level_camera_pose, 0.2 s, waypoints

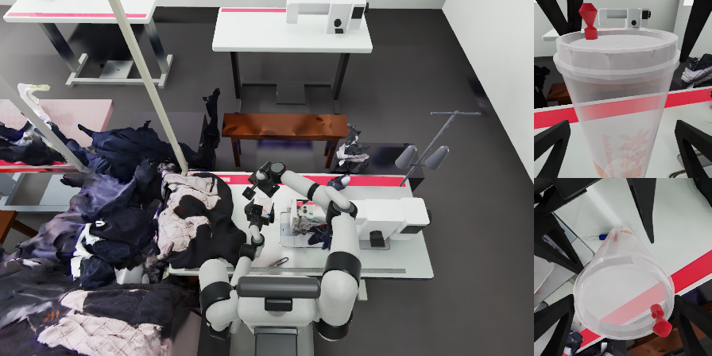R -18 1130 629, 1 100 0, -75 0 66, 84. L -21 1199 601, 26 8 96, 96 -1 -26, 89. Camera 1349, 0 85 52, 100 0 0
R496782407501600500425500566084 L495800400526508596596499474089

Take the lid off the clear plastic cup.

R496782407501600500425500567081 L495799402526508596596500474084
